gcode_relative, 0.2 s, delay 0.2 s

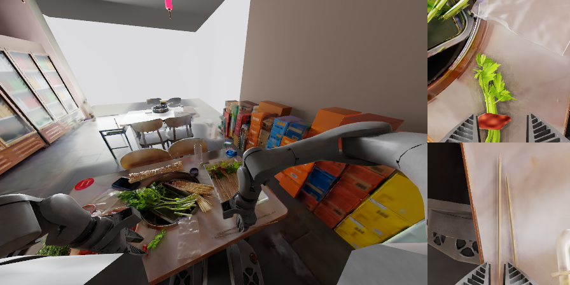R 148 -105 40, 0 0 -100, 98 19 0, 14. L 79 302 73, 16 -23 -96, -80 -60 1, 49. Base. Camera -120 26 664, 86 -3 -51, -3 -100 0

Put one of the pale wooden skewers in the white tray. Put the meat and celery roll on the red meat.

T1 G91 G1 X-0.7 Y-1.0 Z-1.2 A-0.2 B0.1 C-0.1 S14.9
T2 G91 G1 X1.3 Y-0.5 Z-0.1 A0.2 B-0.1 C-0.4 S50.5
